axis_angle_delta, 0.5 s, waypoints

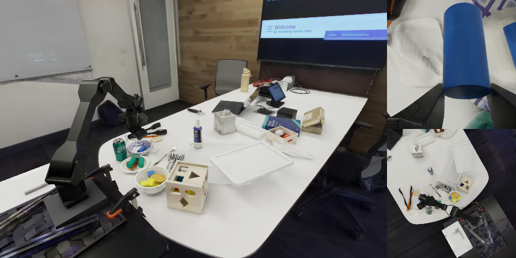R 401 355 132, 15 46 -88, 8 -89 -45, 26. Camera -58 -579 638, 64 63 -45, 69 -72 -2

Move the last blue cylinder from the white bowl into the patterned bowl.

position: 0.0 -0.1 -1.5; rotation: 0.77 -0.40 -0.50 0.2; gripper: 2.2
